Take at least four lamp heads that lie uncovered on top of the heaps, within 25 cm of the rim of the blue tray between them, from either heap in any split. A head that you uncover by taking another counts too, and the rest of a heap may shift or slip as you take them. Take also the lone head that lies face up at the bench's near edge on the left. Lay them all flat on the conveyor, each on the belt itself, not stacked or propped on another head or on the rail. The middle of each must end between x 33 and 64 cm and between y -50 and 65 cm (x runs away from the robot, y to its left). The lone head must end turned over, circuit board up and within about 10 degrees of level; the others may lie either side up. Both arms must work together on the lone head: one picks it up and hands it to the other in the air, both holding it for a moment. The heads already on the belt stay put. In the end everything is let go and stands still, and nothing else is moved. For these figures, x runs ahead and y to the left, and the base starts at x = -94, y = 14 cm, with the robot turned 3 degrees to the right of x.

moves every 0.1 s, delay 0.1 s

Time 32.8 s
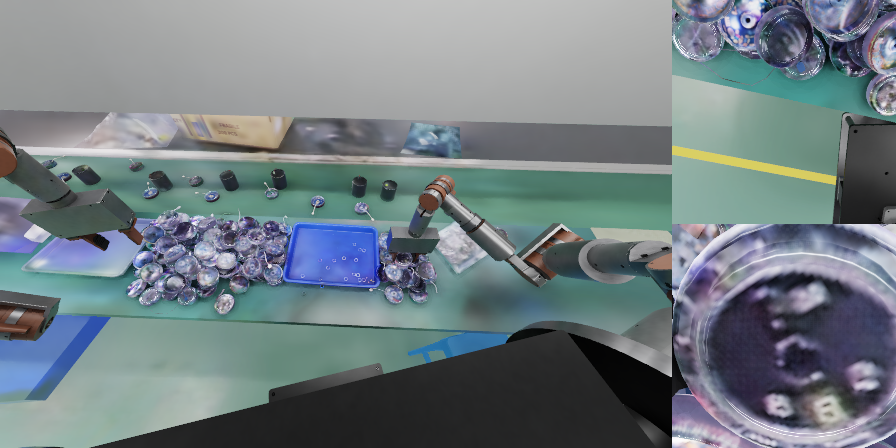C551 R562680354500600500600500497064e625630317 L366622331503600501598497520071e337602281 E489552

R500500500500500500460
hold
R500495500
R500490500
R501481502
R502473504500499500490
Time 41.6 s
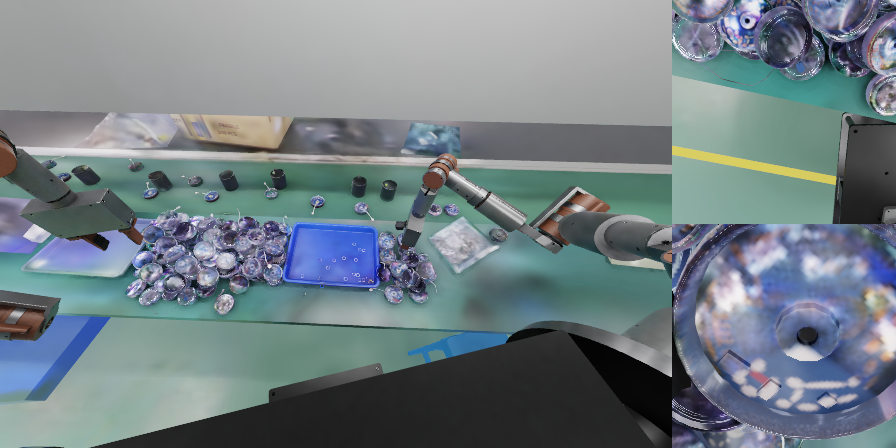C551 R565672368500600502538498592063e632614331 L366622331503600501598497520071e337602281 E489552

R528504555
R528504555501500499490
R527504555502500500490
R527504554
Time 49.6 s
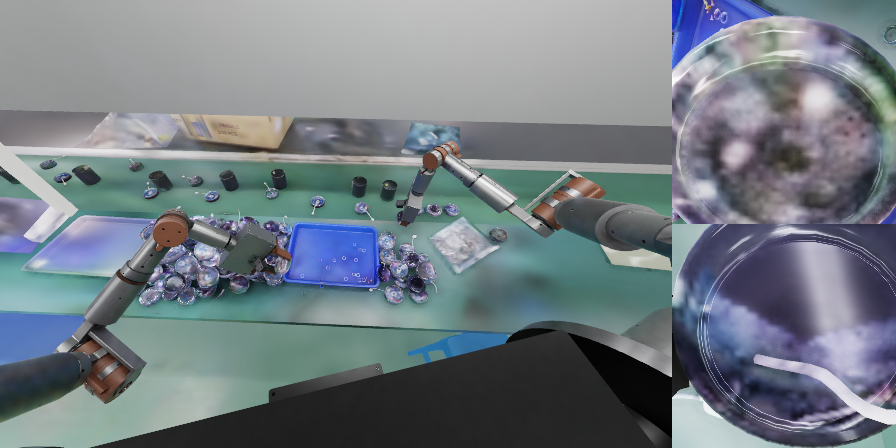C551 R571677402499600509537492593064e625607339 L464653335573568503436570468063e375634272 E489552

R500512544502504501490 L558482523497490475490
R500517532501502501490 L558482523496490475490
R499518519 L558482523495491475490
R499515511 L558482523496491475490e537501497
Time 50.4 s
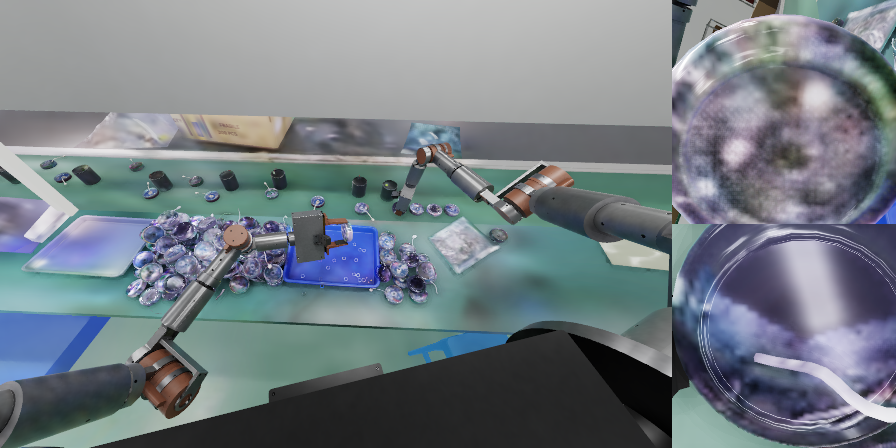C551 R572686421498599511541491591064e609603345 L509639354597509523503588452063e406638267 E489552

R500501500500500500506 L511495505500498495490e497496508
L503500500
hold
hold
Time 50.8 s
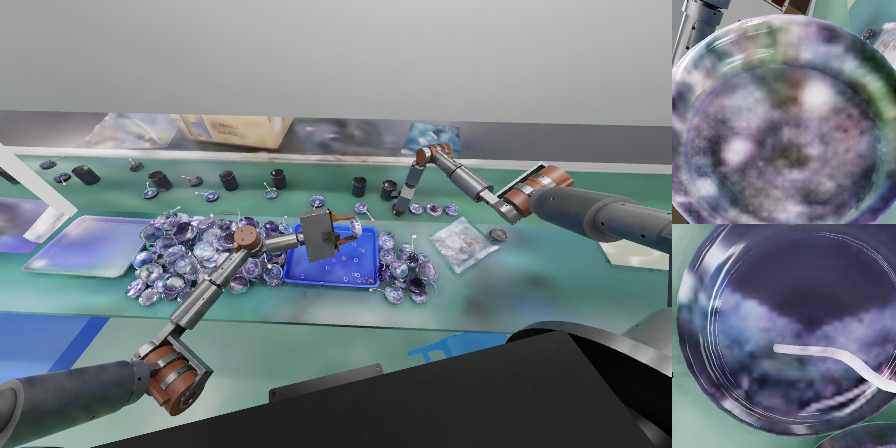C551 R572686421498599511541491591073e609603345 L515636356596499526514586451063e409636268 E489552

R499494500
R499487500
R497478495499500503500
R494470492498499507500
R487470482497498514500
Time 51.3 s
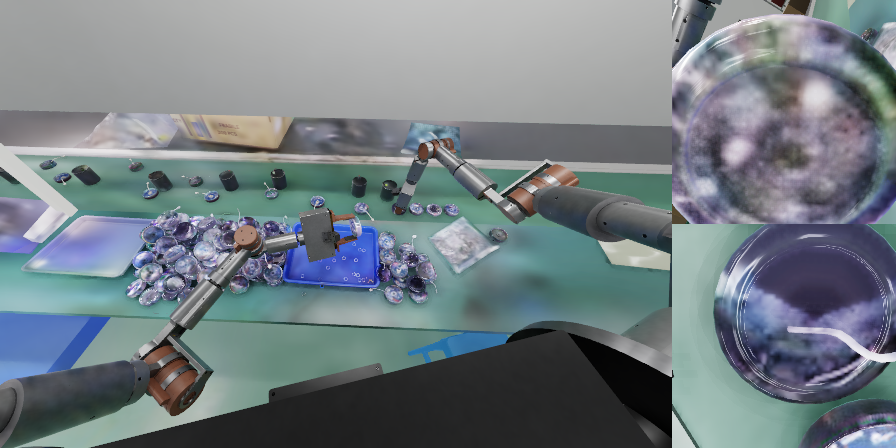C551 R570679420494599511541493591073e613603344 L515636356596499526514586451063e409636268 E489552

R481472473495497520500
R480476466494497524500
R477477464494496526500
R477479462494496526500
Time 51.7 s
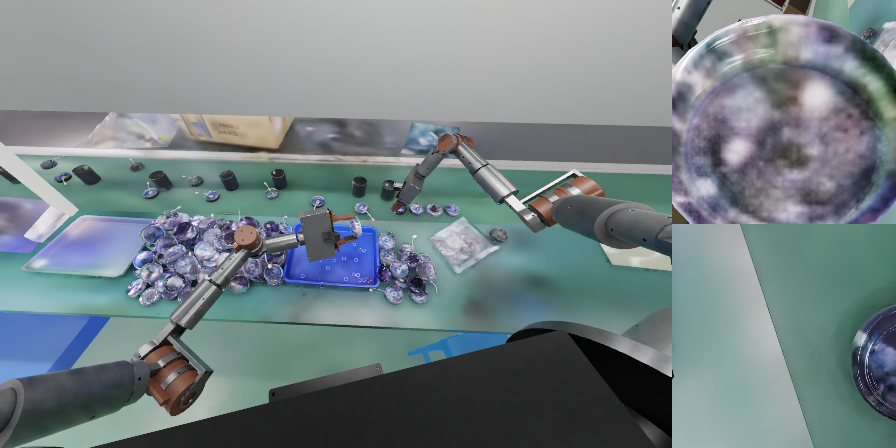C551 R561667409463593502537512592073e625607339 L515636356596499526514586451063e409636268 E489552

R476478462494496526500
R477478462493496526500
R476477462493496527500
R475477462493496527500
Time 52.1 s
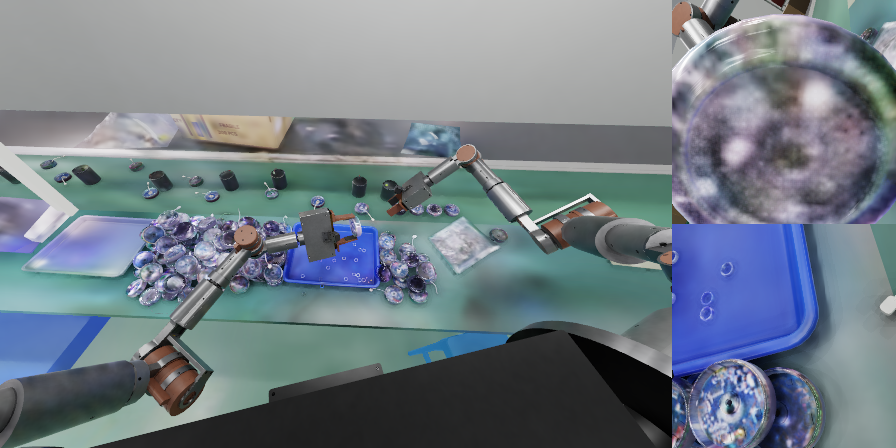C551 R550656393430570491522533592073e632616330 L515636356596499526514586451063e409636268 E489552

R475478462493496526500e491531471
R475477462493496527500e485531470
R474477462493497527500
R475478463493497526500
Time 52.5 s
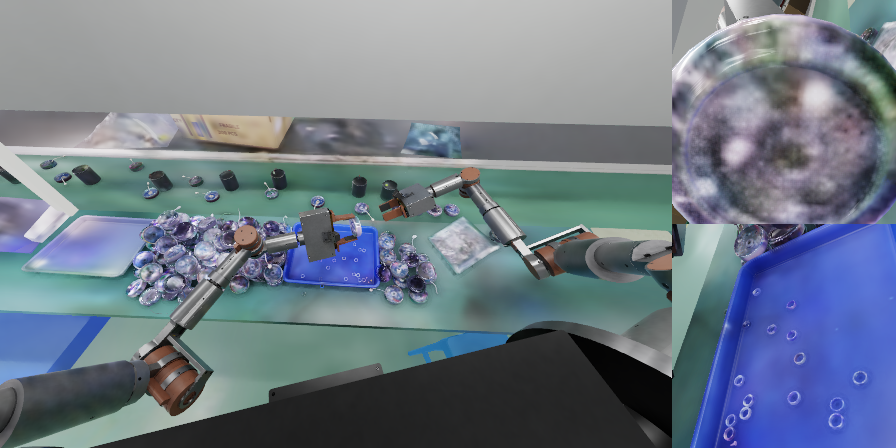C551 R539645377409536481500547588073e628628318 L515636356596499526514586451063e409636268 E489552

R475478464494496525500
R477483472495497519500
R480488480496498513500
R486494489498499506500
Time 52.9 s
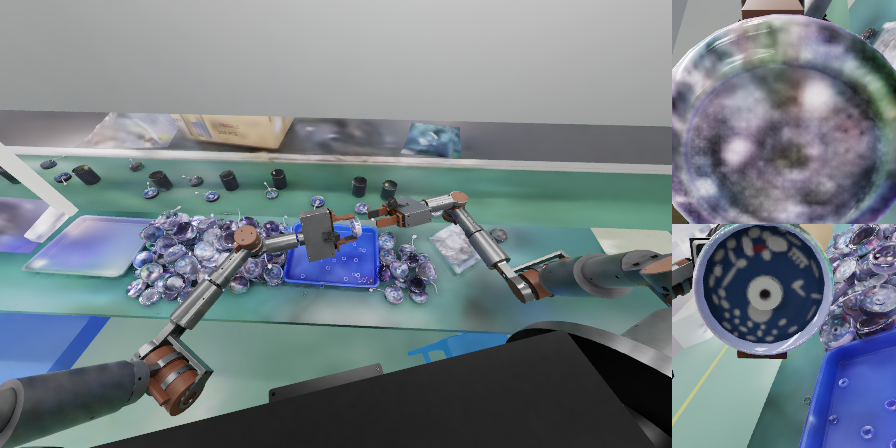C551 R530637364403506475481550584073e621637309 L515636356596499526514586451063e409636268 E489552

R491499495
R496500498
hold
hold
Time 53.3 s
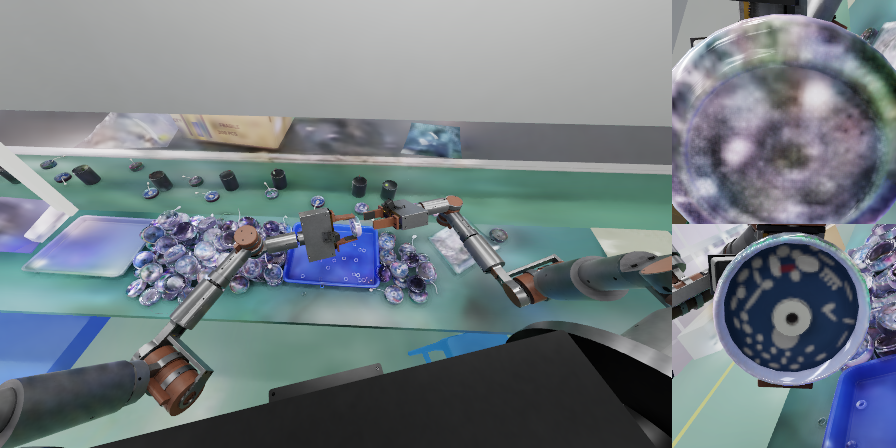C551 R526635361404500474477550583073e618638307 L515636356596499526514586451063e409636268 E489552

hold
R498501498
R495502497
R490503494
R487504492
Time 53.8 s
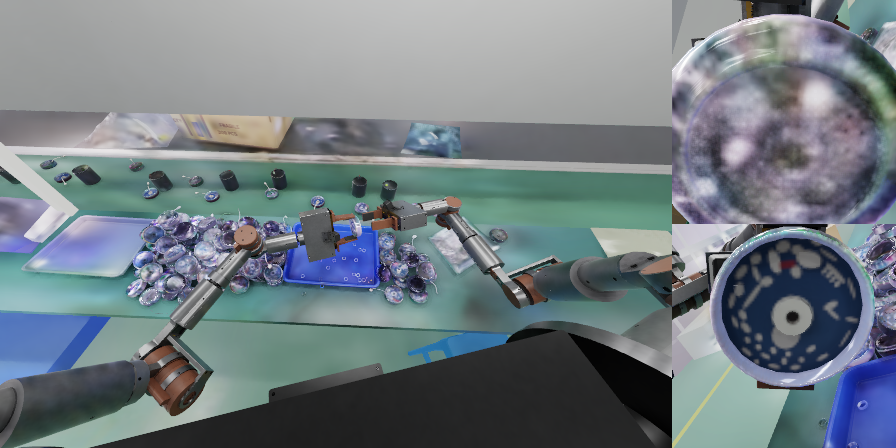C551 R525636361403500474477550583073e617639306 L515636356596499526514586451063e409636268 E489552

R485503493
R485501494
R487500495
R488500496
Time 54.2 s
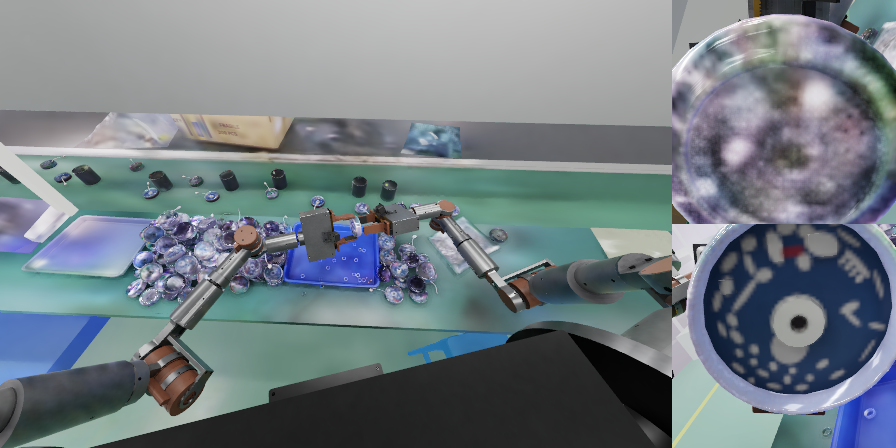C551 R519637358403500474477551583073e614640304 L515636356596499526514586451063e409636268 E489552

R492500498
R496499499
R498499500500500501460
R498500500500500501460
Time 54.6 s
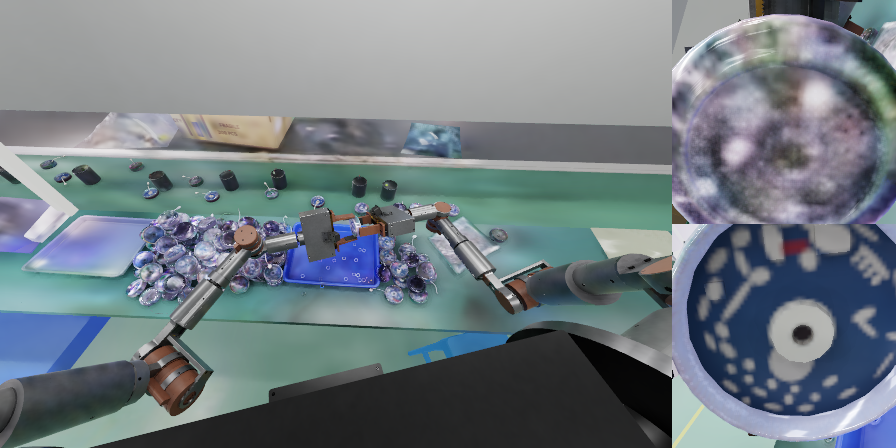C551 R516638357403500474477551583068e612640303 L515636356596499526514586451063e409636268 E489552

R499500500500500500460
R500499500501500500460
R500500499501500500460
hold
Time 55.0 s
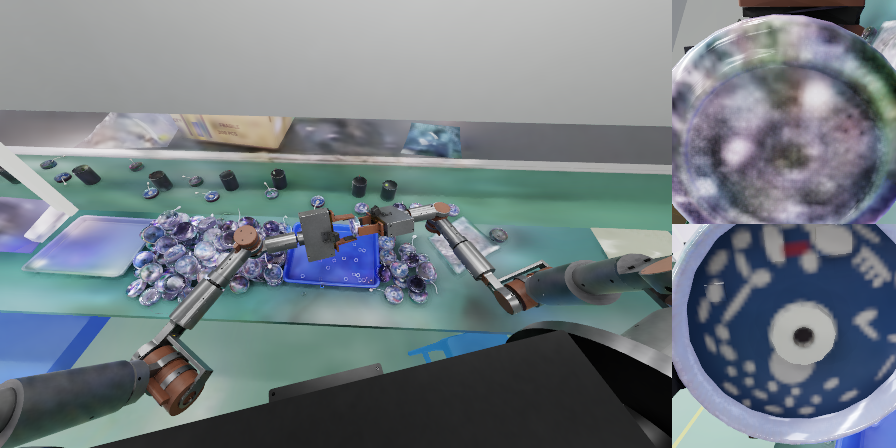C551 R516638357403500474477551583063e612641303 L515637357596499526514586451063e409636268 E489552

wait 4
L500500500500500500514
L500500500500500500510
L500500500500500500506
hold
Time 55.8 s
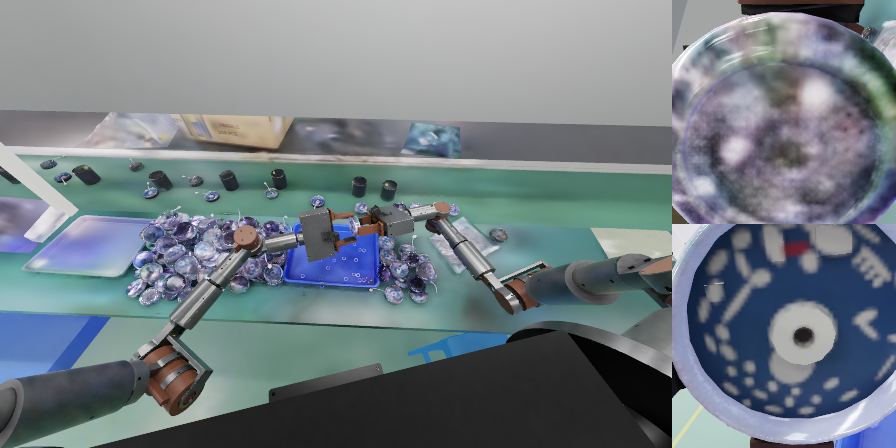C551 R516638357403500474477550583063e612641303 L515637357596499526514586452073e409636268 E489552

hold
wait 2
R503499501 L495500499
R507499502 L489500497
R513502507502499497490 L477498494e470505499
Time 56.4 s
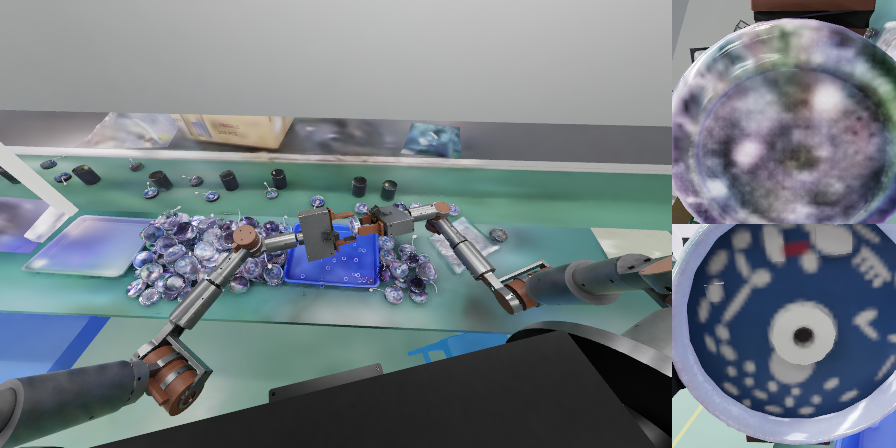C551 R516638357403500474477550584063e613640304 L514636356596499526514587452071e407637268 E489552

R518506512504499495490 L468496491e460506496
R519511521509497489490 L462494489
R518517527513495483490 L461490489
R517517533517494480490 L470492492
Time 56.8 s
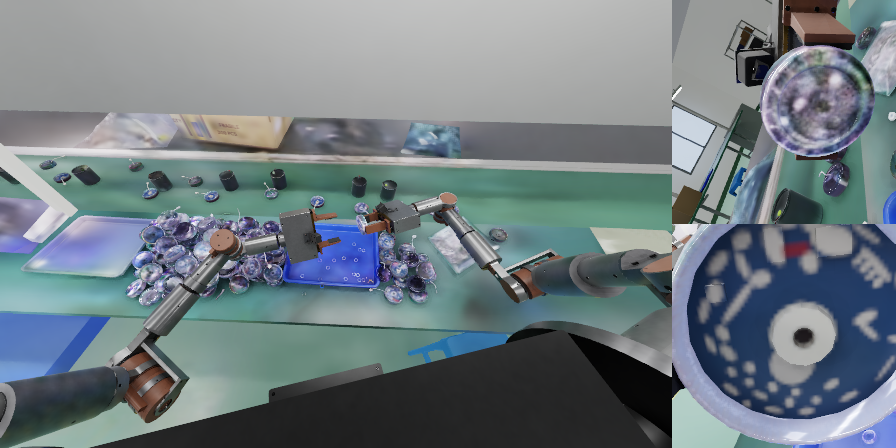C551 R522641361405510472479547586063e617637309 L503634353596499527514587452071e395639266 E489552

R516519535518494479490 L481495495
R516519536518494478490 L491499498
R516519535518493478490 L497500500
R516519536518493478490 L500500500
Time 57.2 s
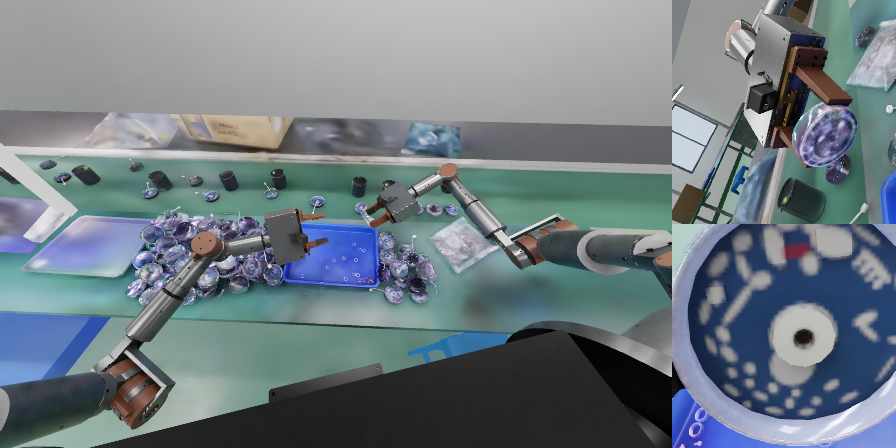C551 R529650375416546471483529594063e620625326 L494631351596499527514587452071e388640263 E489552

R516518536518494479490
R516518535518493479490
R516519535518493478490
R515518535518494478490
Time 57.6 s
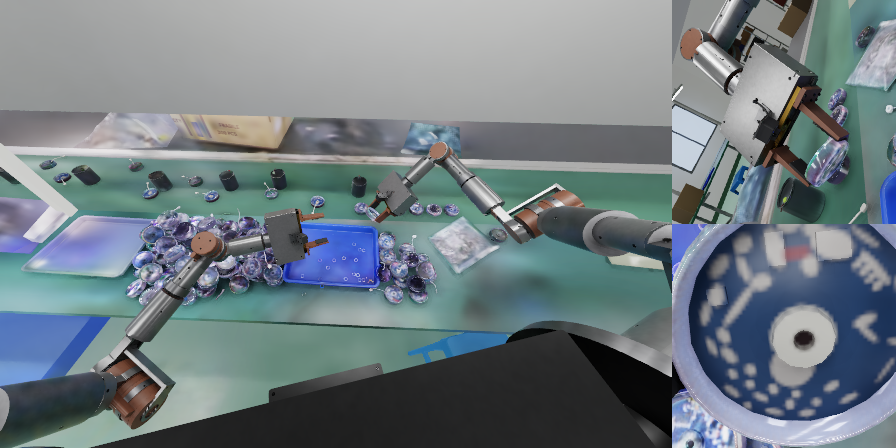C551 R537661391443580481478507597063e617612338 L494631351596499527514587452071e388640263 E489552

R515518535518493479490
R515518535518493479490
R515518534518493478490
R514519532515494480490 Le496498503
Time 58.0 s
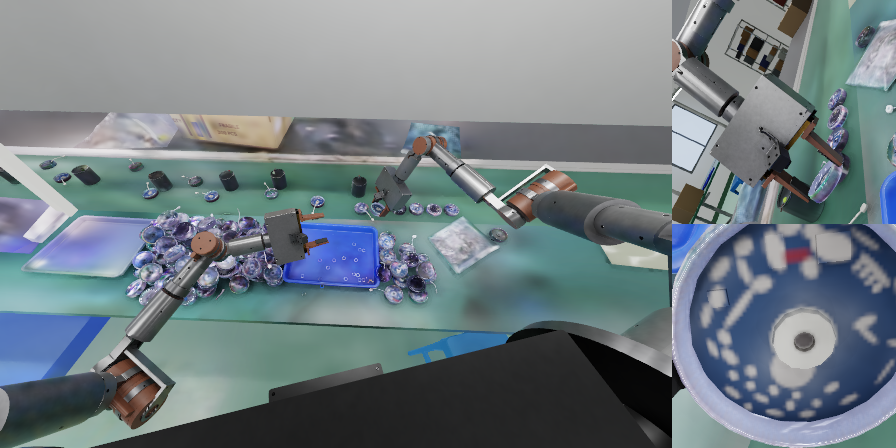C551 R543669404470595499469491595063e612605343 L494631351596499527514587452071e388640263 E489552

R513519532513495483490 Le496498503
R512521527509496490490
R511522523504498495490
R508519515
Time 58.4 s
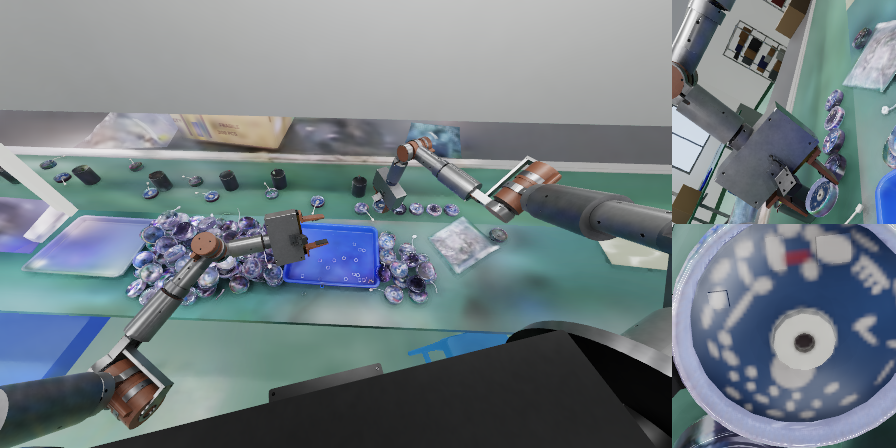C551 R550679419493598517458482589063e603602345 L494632350597499526514586451071e387640263 E489552

R503515509
R501510504
R501505500
R501502500500500500514
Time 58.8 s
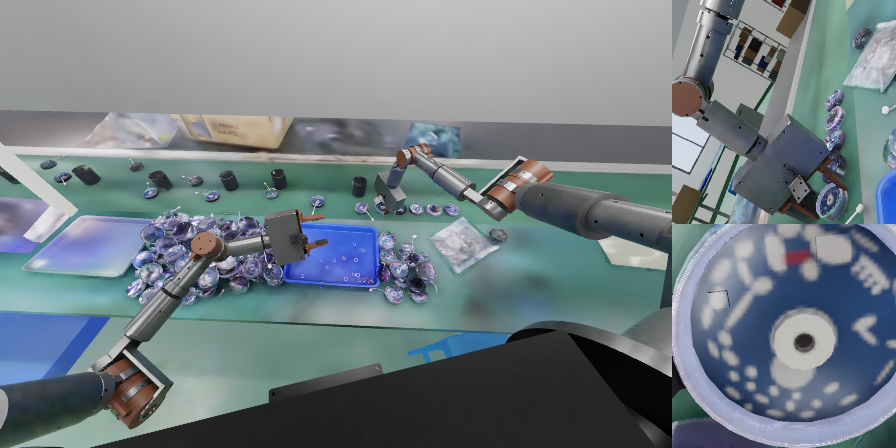C551 R552686422495598517458482589063e599601346 L494632351597499526514586452071e387640263 E489552

R500501500500500500510
R500501500500500500507
hold
hold
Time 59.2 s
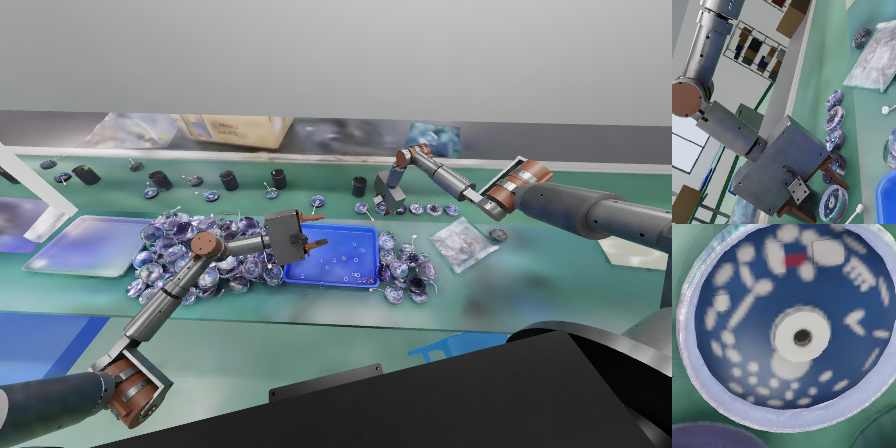C551 R552685422494598517458482589074e599601346 L494632350597499526514586452071e387640263 E489552

hold
R500494500
R500489500
R495482497
R491476494
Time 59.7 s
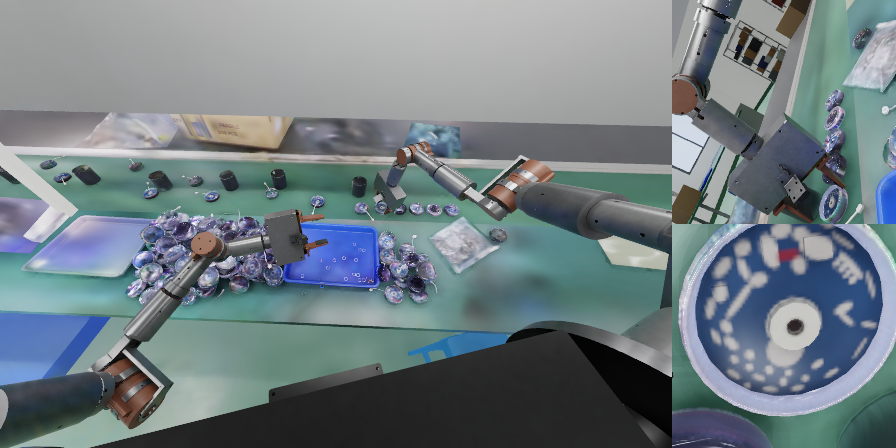C551 R552683422494598518458482589074e599601346 L494632351597499526514586452071e387640263 E489552

R478478486
R468482478
R459487471
R455492467
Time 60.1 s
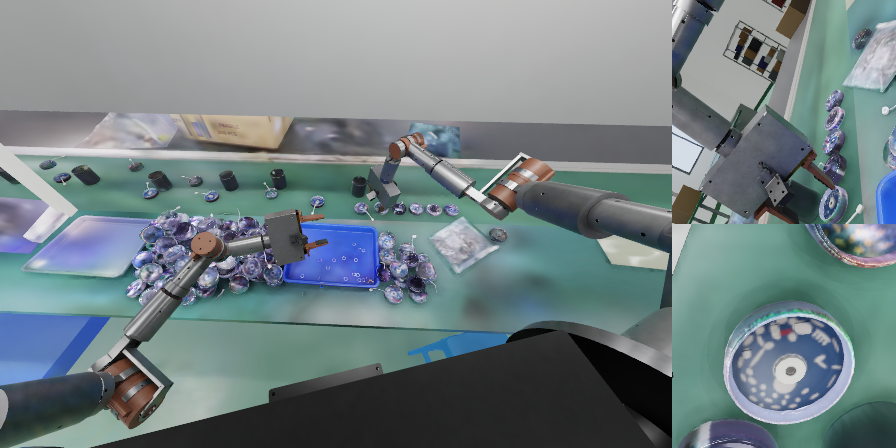C551 R541673415494598518459481589074e599601346 L494632351597499526514586452071e387640263 E489552

R456493469
R459494471
R471495480
R482497487
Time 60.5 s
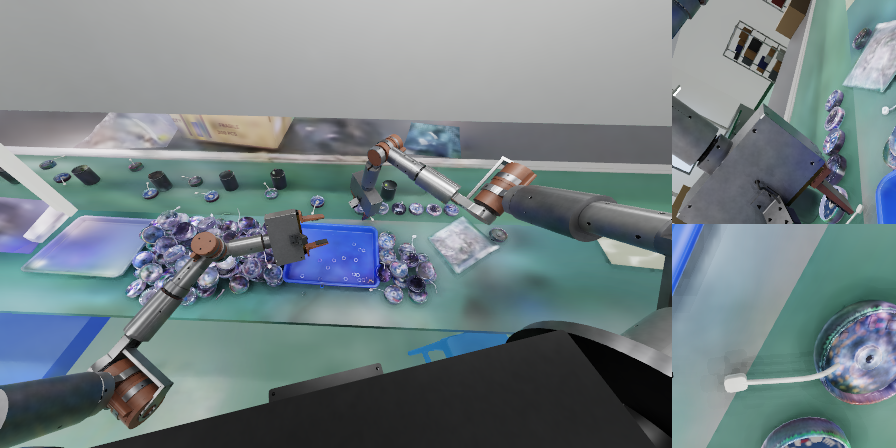C551 R525671404494598518459481589074e592603344 L494632351597499526514586452071e387640263 E489552

R492499494
R498500499
hold
hold
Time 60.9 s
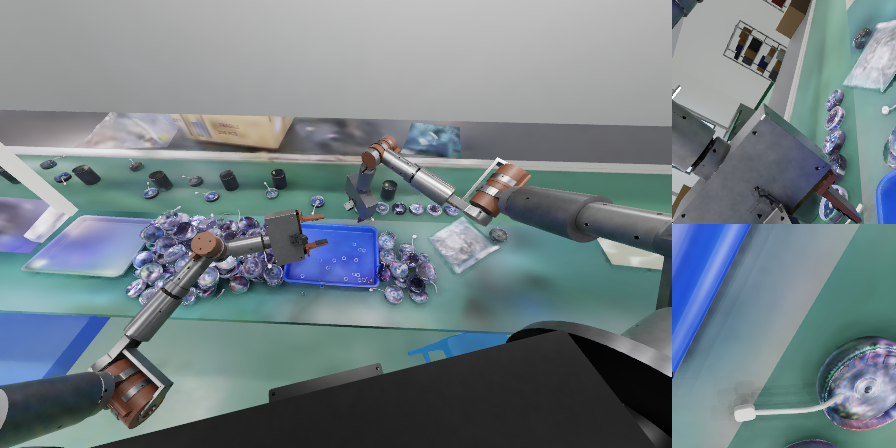C551 R521670400494598518458481589074e589603343 L494632351597499526514586452071e387640263 E489552

hold
hold
hold
hold
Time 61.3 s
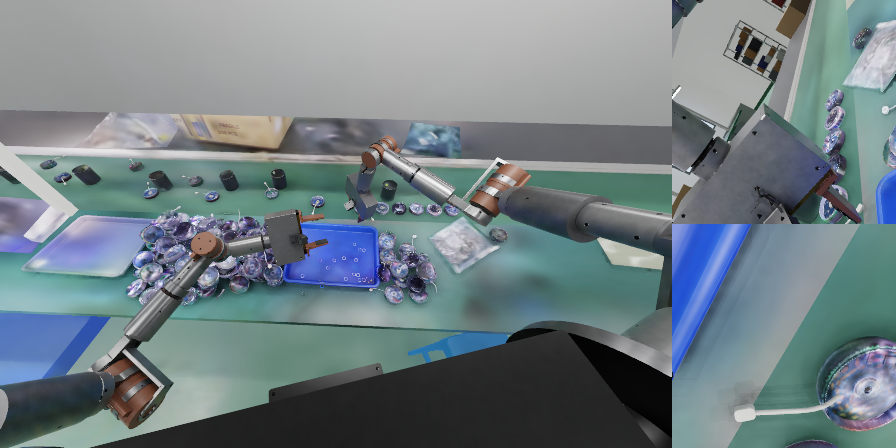C551 R521670400494598518458481589074e589603343 L494632351597499526514586452071e387640263 E489552

hold
hold
hold
hold
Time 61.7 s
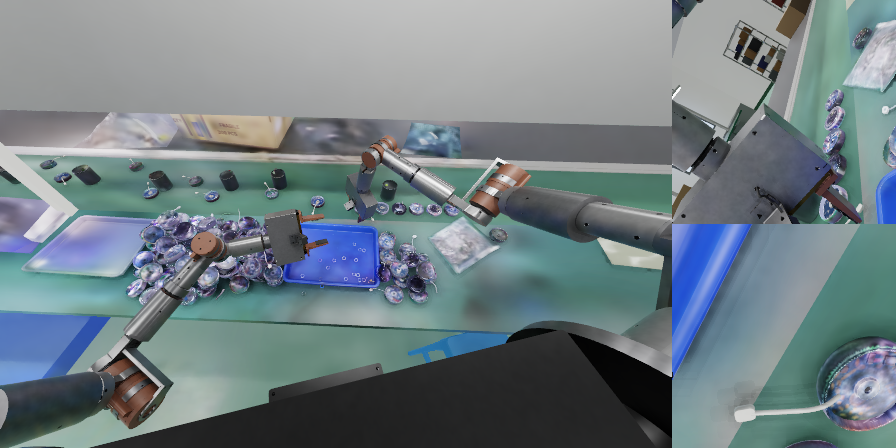C551 R521670400494598518458481589074e589603343 L494632351597499526514586452071e387640263 E489552

hold
hold
hold
hold
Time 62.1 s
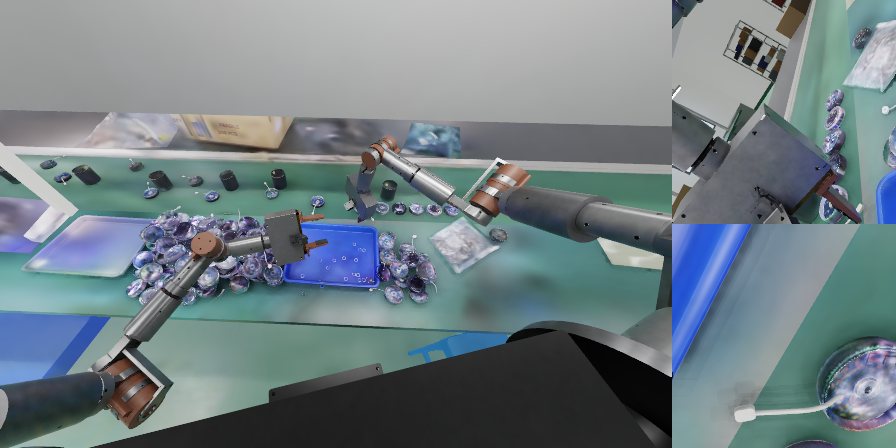C551 R521670400494598518458481589074e589603343 L494632351597499526514586452071e387640263 E489552

done
